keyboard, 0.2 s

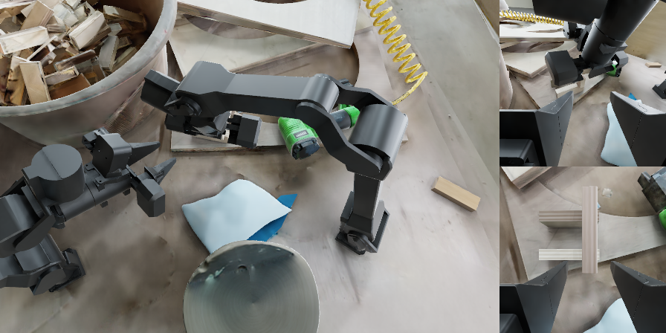R -56 623 350, 8 94 34, 97 0 -23, 52. L -152 544 253, 69 36 63, 70 -11 -70, 45. Camera 715, 2 92 39, 100 -2 0

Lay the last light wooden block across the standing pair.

R> d3 r10 s2 k1 q1 l1
